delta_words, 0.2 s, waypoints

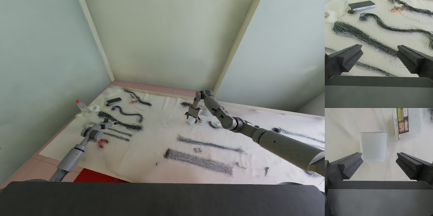R 287 817 613, 9 99 10, 80 -1 -59, 74. L -477 799 583, 0 69 73, 100 -1 1, 74. Base. Camera 883, 0 72 69, 100 0 0

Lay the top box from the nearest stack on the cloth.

R left 1 down 7 away 16 ccw 1 L right 0 tipaway 0 B500500500
